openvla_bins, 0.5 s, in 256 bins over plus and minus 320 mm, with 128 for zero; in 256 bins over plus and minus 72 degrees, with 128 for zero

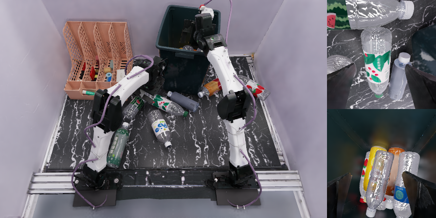R 143 -344 970, -9 -53 84, 98 9 16, 88. L -48 -78 1028, -12 23 97, 47 -84 26, 88. Camera 947, 0 -51 -86

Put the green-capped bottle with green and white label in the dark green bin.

128 128 127 128 128 128 255 128 128 128 128 128 128 255
